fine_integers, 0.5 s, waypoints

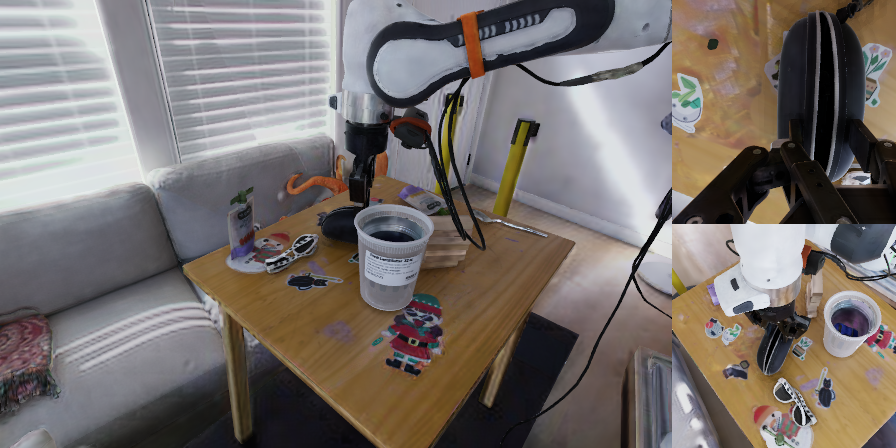R 645 47 85, 1 -1 -100, -34 94 -1, 40. Camera 331 598 418, 48 -71 -51, -82 -57 1
64491,4692,8530,-5447,30831,-138,4044

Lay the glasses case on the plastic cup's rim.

64312,4576,8209,-5461,30929,-40,8818
